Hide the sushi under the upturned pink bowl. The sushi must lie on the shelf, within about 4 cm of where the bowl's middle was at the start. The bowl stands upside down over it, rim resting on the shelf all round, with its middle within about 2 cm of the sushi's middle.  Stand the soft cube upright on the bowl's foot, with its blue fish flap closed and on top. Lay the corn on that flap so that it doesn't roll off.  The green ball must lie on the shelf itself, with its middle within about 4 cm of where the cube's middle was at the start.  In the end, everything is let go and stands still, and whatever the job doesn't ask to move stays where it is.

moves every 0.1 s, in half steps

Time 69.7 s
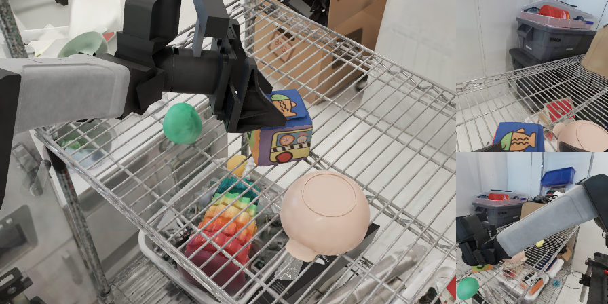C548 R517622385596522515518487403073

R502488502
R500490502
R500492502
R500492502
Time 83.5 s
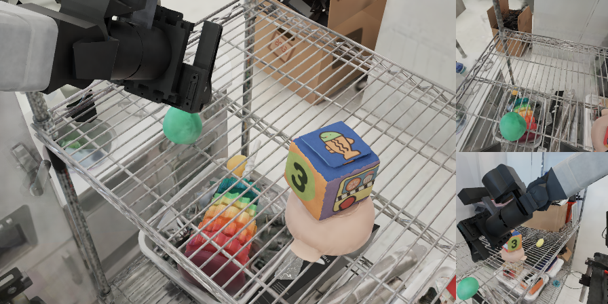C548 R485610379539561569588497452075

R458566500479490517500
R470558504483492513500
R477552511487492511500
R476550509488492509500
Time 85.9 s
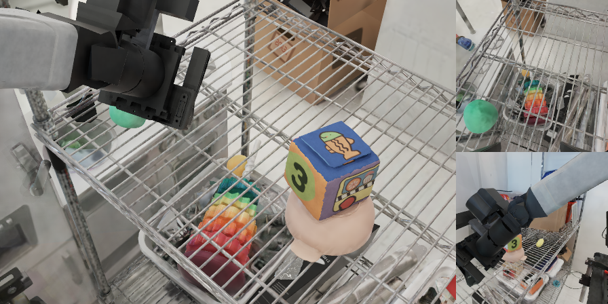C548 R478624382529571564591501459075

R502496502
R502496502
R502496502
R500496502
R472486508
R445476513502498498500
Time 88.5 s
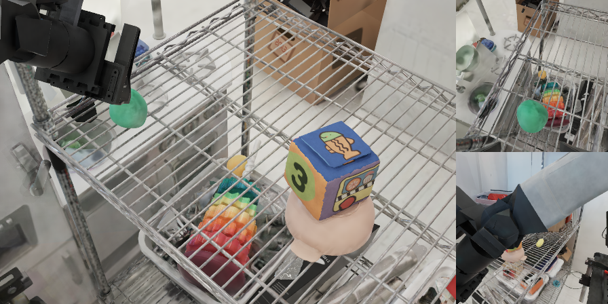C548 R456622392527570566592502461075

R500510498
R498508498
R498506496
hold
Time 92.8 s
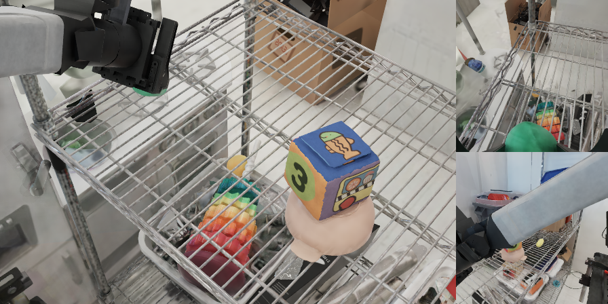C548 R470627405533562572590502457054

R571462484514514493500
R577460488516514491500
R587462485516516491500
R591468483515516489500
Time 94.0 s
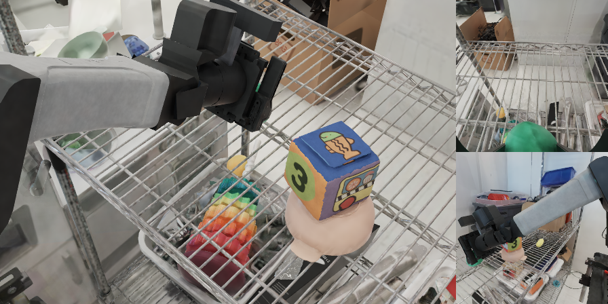C548 R510631394553552567578502437054

R540514494504510494500
R530518496504508496500
R520512499504506496500
R514512499502504498500
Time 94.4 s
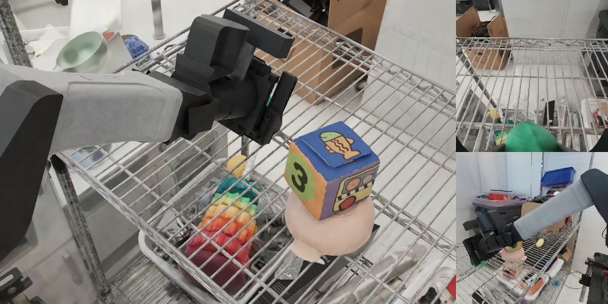C548 R513636392554553565576502435054

R512508499
R512506499502504496500
R510506499
R508506500500504498500
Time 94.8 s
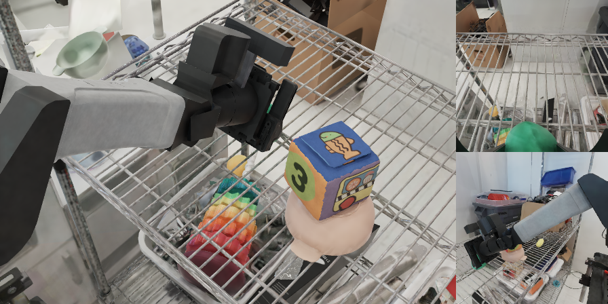C548 R513639392554554565576501435054

R508504500
R508504500
R506506498
R508506498
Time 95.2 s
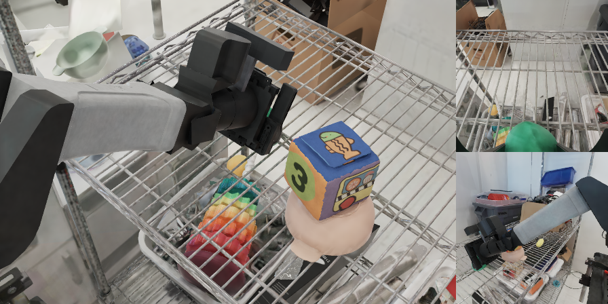C548 R513641392554554564576501435054

R508502498
R508498498
R508496498
R508496498
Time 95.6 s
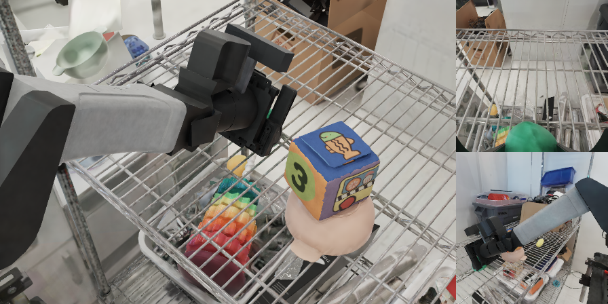C548 R513641392554554564576501435054

R508498498
R506498498
R504500496
R502502496
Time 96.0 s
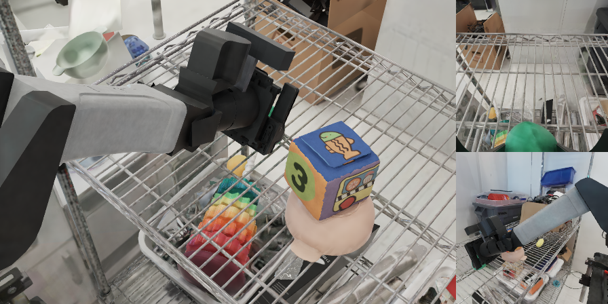C548 R514640392556552564575501434054

R498506496
R498504496
R496502498
hold
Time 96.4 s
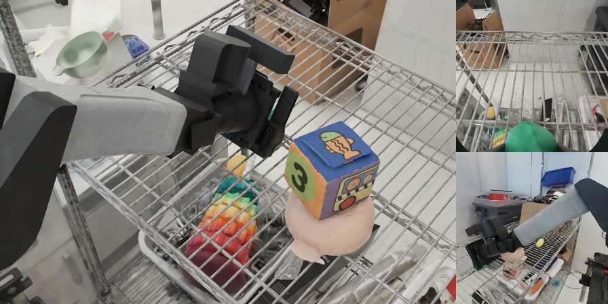C548 R514641391556553564575501434054

hold
hold
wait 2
R500498502498500502521
R500498502498500502521
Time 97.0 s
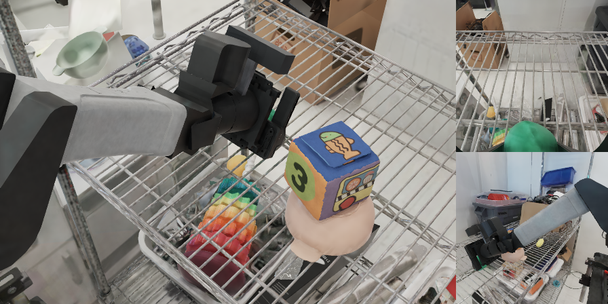C548 R514641391556553564575501434068

R500496502498498500513
R500496502
R500494504
R500494504
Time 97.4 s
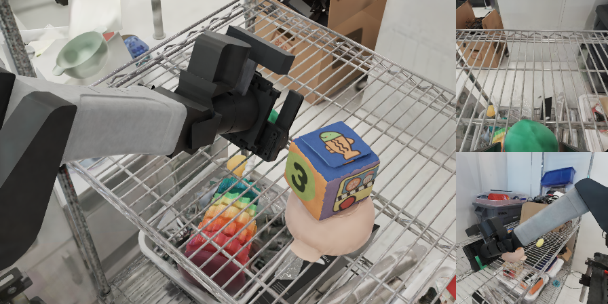C548 R514641391556553563575500434074

R500496504
hold
R502460506506500498500
R507418512512500493500
R511378515516504491500
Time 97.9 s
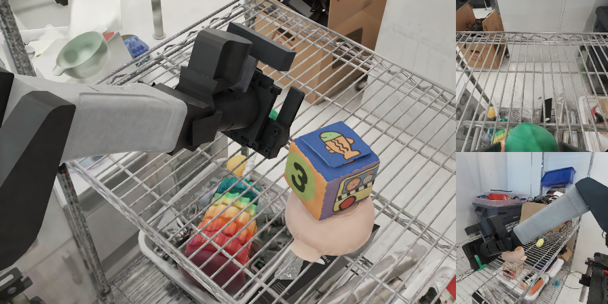C548 R515640392556553564575501434074

R513336519519508489500
R513346521519508489500
R517338513519516489500
R518344501516524493500
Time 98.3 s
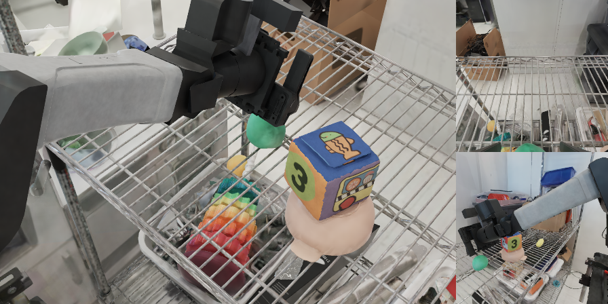C548 R518623394561547564572501431074

R516346471512536499500
R517340449510544501500
R522348419510548501500
R531358398510550501500
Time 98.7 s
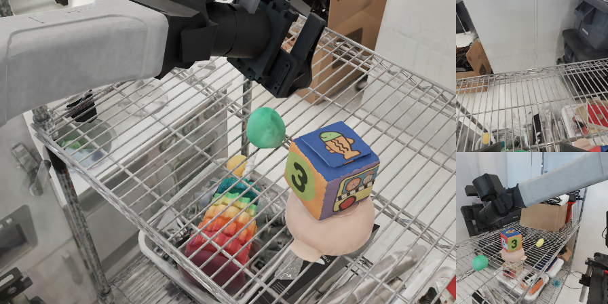C548 R520605387571546553558503419074

R532396390508548504500
R534440384502548506500
R532478394498542508500
R524494397495540510500
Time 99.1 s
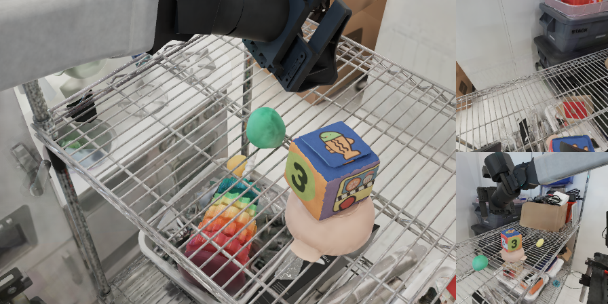C548 R526594373580546538540506409074

R519490399497538510500
R515474407500536508500
R519470405502538504500
R523474405504538502500
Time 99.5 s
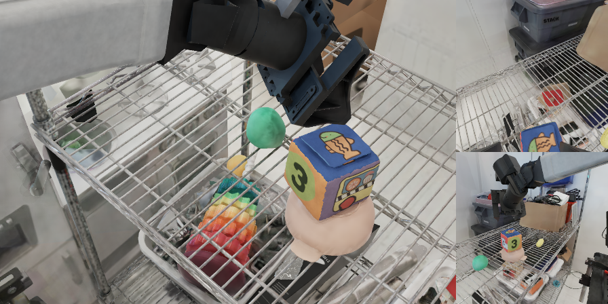C548 R530596360583551523524504403074

R521488407502536502500
R521506409502536504500
R519516409502536504500
R519520409502536504500
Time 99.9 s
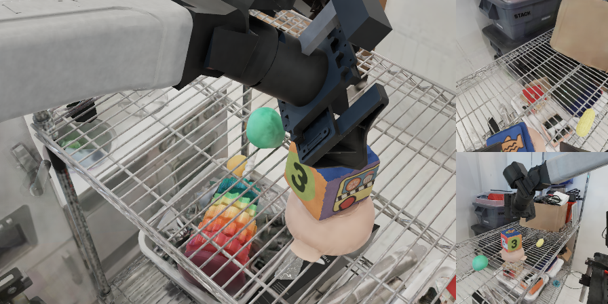C548 R534601347584554508507502400074

R519514409502538502500
R521506409504538500500
R521504413504538500500
R519516415504538500500
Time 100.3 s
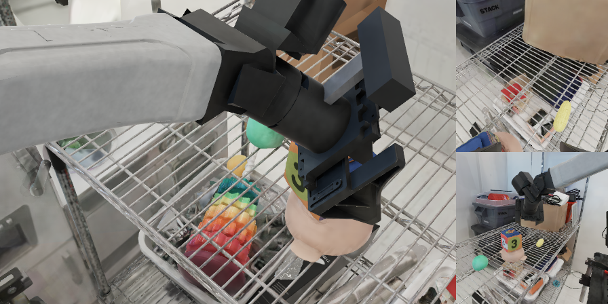C548 R538606334582556493490501401074

R518526417502540500500
R512530429502536500500
R511554441500536504500
R507576452498534506500
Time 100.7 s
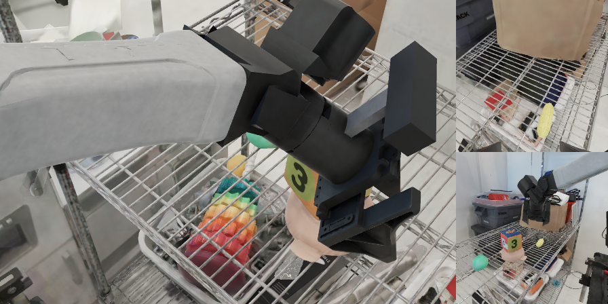C548 R542609325580556480473503404074

R508586460496530506500
R508578468498524504500
R513554475500518500500
R517530485502514496500
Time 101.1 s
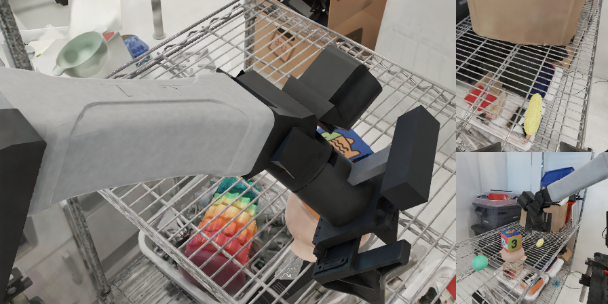C548 R542622320575560470464499407074

R520518491504512494500
R518516493504510494500
R514520493502510496500
R514524491502508498500
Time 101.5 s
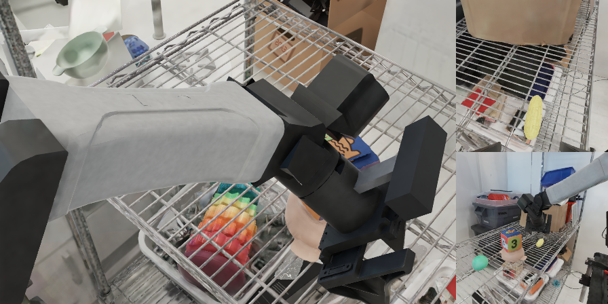C548 R544623320574559469461500408074

R514524491500508498500
R511522489500508498500
R510518491500508498500
R506512492500506498500
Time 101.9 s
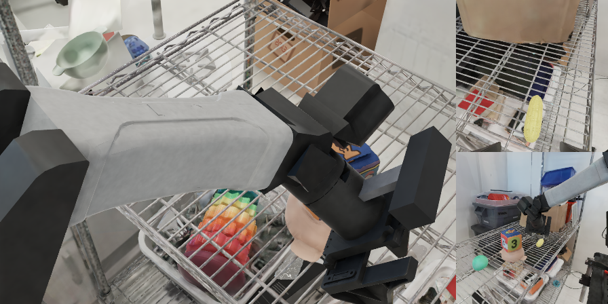C548 R545626319574559467459500409074

R506508492
R504506492
R504506494
R504506494
R504506494
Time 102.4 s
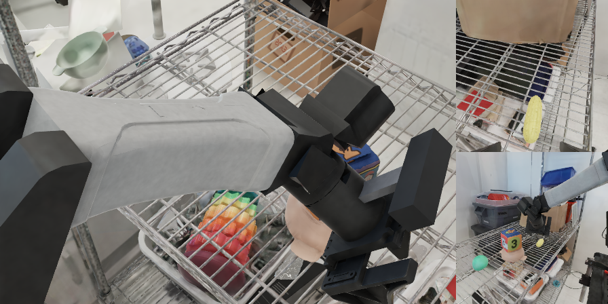C548 R545626319573559466458500409074

R504506496
R502504498
hold
hold
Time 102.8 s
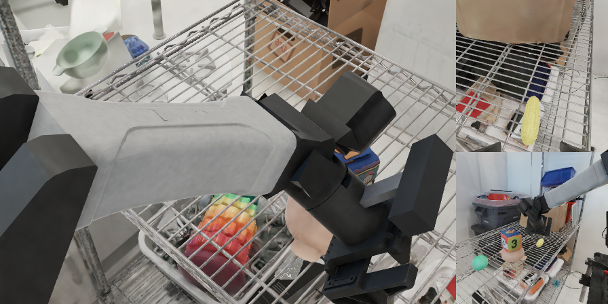C548 R546627318573559465457500410074

hold
hold
hold
hold
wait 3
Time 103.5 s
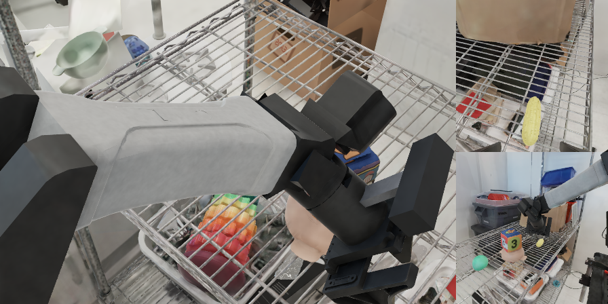C548 R546627318573558466457500410074

hold
R526510493502500496500
R553518483504500494500
R553520483504500494500
R563524479504498494500
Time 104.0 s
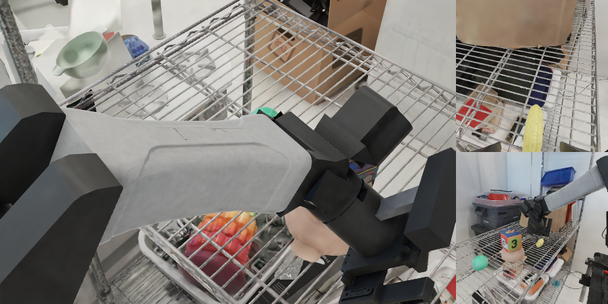C548 R550629316575557465456503410074

R565520484506496494500
R560520497506494494500
R548522501506494496500
R526528503502494500500
